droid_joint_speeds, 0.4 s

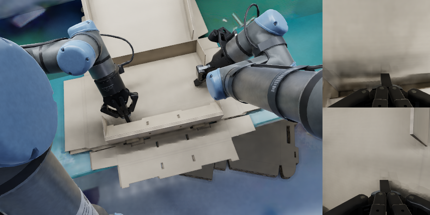R joints -63 -124 -106 -29 124 5, 556 -4 26, -11 58 -81, 38 -73 -57, 0. L joints -76 -107 -117 -80 76 -6, 382 200 32, -47 -36 -81, 44 -89 14, 0. Camera 84 -15 752, 44 15 -89, 16 -98 -8

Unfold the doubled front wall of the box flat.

[0.00, 0.00, 0.00, 0.00, 0.00, 0.00, 1.00, -0.04, 0.48, -0.38, 0.13, -0.01, -0.05, 1.00]
